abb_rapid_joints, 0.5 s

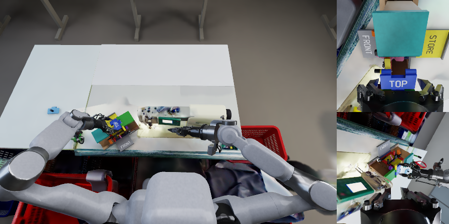R joints -115 -17 98 128 -19 34 -18, 373 -8 320, 26 82 -51, -40 58 71, 21. L joints 83 48 -15 -101 87 0 -42, 459 337 148, 29 -41 -86, 81 58 0, 86. Camera 59 -20 1171, 43 3 -90, 2 -100 -2
T_ROB_R: MoveAbsJ [-114.8,-17.2,97.6,127.8,-18.9,34.1,-17.6], vmax, fine, tool0;
T_ROB_R: g_MoveTo 20.9;
T_ROB_L: MoveAbsJ [82.6,48.5,-15.5,-100.7,87.4,-0.3,-41.9], vmax, fine, tool0;
T_ROB_L: g_MoveTo 86.1;

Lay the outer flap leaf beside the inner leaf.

T_ROB_R: MoveAbsJ [-106.9,-7.7,97.8,125.3,-12.8,46.6,-22.5], vmax, fine, tool0;
T_ROB_R: g_MoveTo 21.2;
T_ROB_L: g_MoveTo 87.1;
